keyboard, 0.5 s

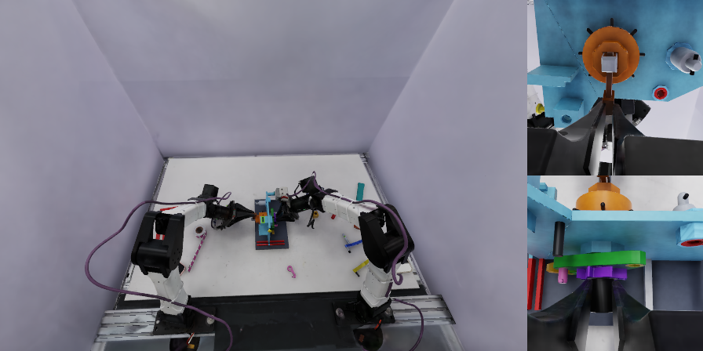R 60 793 400, -87 49 -6, -5 5 100, 20. L -56 765 395, 87 49 3, -5 2 100, 9. Camera 878, 0 79 62, 100 0 0

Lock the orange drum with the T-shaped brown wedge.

R> x13 L> d4 r2 i1 e1 l1 z24
